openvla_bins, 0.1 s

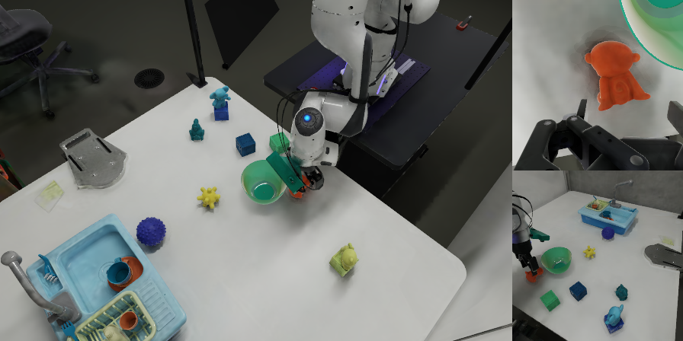R 157 16 1103, 9 39 92, -56 -74 37, 88. Camera 989, 0 -56 -83

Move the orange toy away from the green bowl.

128 129 131 128 128 128 255
